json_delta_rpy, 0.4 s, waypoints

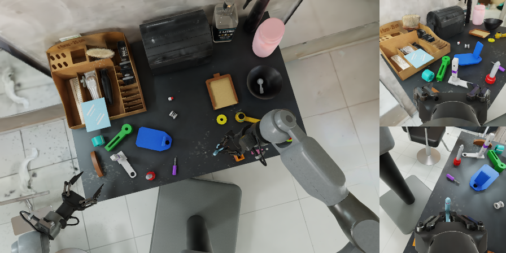R 469 5 126, -27 42 -87, 72 69 11, 12. L 297 457 127, 75 -30 -59, -38 -93 -2, 89. Camera 421 114 1150, 12 1 -99, 14 -99 1

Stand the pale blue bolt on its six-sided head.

{"right": {"position": {"x": -31.4, "y": 83.9, "z": -37.6}, "rotation": {"roll": 14.7, "pitch": 20.5, "yaw": -4.9}, "grip": 0.00}}
